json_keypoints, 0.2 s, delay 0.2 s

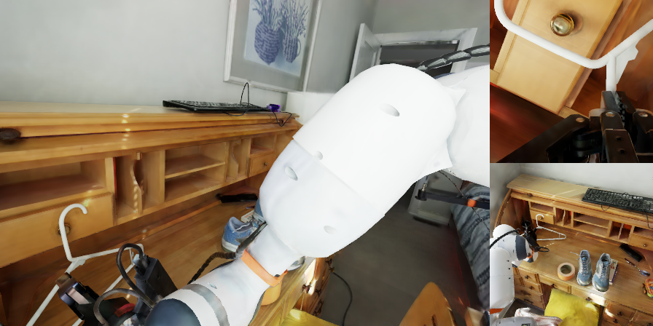R 780 333 126, 100 6 8, 10 -43 -90, 7. Camera 345 464 473, 52 -81 -26, -83 -56 9
{"arm": {"points": [660.1, 326.5, 116.9, 778.3, 338.9, 138.4, 780.8, 327.4, 114.4]}}

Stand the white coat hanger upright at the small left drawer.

{"arm": {"points": [686.7, 340.7, 100.6, 804.9, 351.2, 120.7, 807.1, 342.3, 102.6]}}
